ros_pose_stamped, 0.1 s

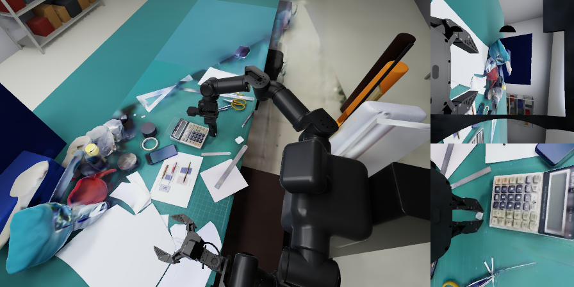R 456 -393 15, -13 0 -99, 4 -100 -1, 25. L 485 233 212, 96 -14 -25, -15 -99 0, 108. Camera 250 319 1037, 15 -53 -84, -96 -28 1
right_pose: {position: {x: 0.4564, y: -0.3927, z: 0.0154}, orientation: {x: -0.998, y: -0.018, z: 0.067, w: 0.002}}
right_gripper: {position: 0.0250}
left_pose: {position: {x: 0.4846, y: 0.2330, z: 0.2124}, orientation: {x: 0.787, y: -0.059, z: 0.612, w: 0.046}}
left_gripper: {position: 0.1078}

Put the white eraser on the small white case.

right_pose: {position: {x: 0.4524, y: -0.3930, z: 0.0287}, orientation: {x: -0.997, y: -0.030, z: 0.072, w: 0.001}}
right_gripper: {position: 0.0000}
